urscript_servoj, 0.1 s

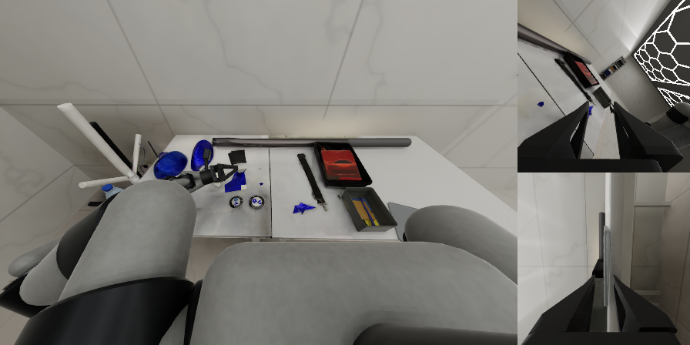R joints 24 25 60 -51 86 49 -55, 252 -598 8, 94 -34 1, 1 0 -100, 27. L joints 1 61 -10 -106 82 27 -58, 490 159 227, 34 -94 7, -62 -16 77, 39. Torso joints 626. Base. Camera 64 60 648, 69 0 -72, 0 -100 0
servoj([0.4141, 0.4448, 1.0405, -0.8875, 1.4968, 0.8557, -0.9597]) # right
rq_move(178) # right
servoj([0.0171, 1.0636, -0.1788, -1.8495, 1.4296, 0.4670, -1.0121]) # left
rq_move(146) # left
set_torso([0.626])
set_base([0.000, 0.000, 0.0000])

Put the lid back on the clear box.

servoj([0.4001, 0.4509, 1.0319, -0.8753, 1.4968, 0.8502, -0.9597]) # right
rq_move(175) # right
rq_move(141) # left
